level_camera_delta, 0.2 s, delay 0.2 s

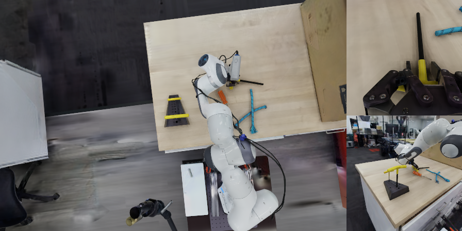R 396 1258 312, 72 69 -11, -15 0 -99, 45. Camera 1271, 0 100 7, 100 0 0

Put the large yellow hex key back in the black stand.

R499500496500501500499
